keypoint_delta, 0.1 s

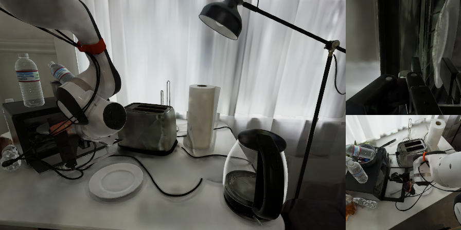R -379 295 616, -69 42 59, -32 -91 28, 26. Camera 403, 1 33 95, 100 -2 0

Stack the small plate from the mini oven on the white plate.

R499501502499496501501505498
